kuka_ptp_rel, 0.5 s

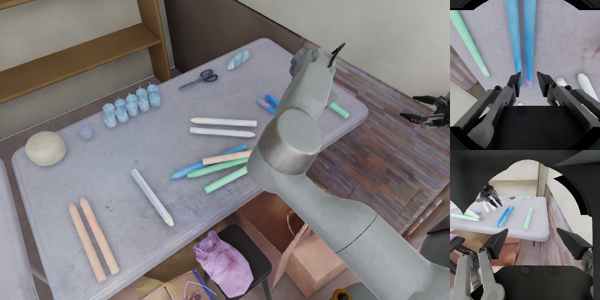R joints -98 64 72 134 38 -33 -27, 416 -336 145, 93 25 -27, 26 -97 -2, 98. L joints -41 -82 80 -68 6 -18 54, 652 -74 75, 37 -19 -91, -13 96 -25, 35. Camera 125 513 834, 52 -33 -79, -54 -84 -1

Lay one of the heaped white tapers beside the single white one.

L: PTP_REL {A1 0.14, A2 2.17, A3 0.90, A4 3.92, A5 -1.31, A6 9.67, A7 6.14}
L: GRIP(35.6)
